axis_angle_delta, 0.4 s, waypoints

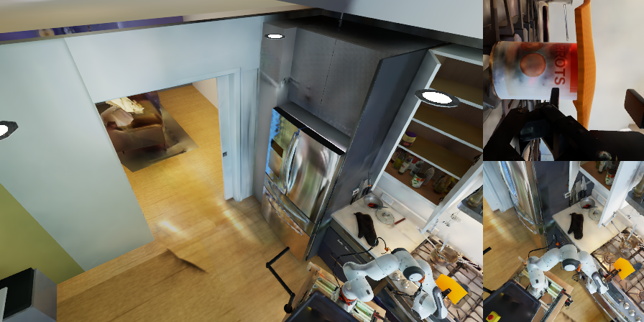R 480 -554 153, 91 -41 0, 0 0 100, 70. Camera -1034 161 2027, 58 49 -65, 65 -76 0

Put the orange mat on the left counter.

position: -0.1 0.2 0.0; rotation: -0.41 -0.47 -0.78 0.3; gripper: 7.0
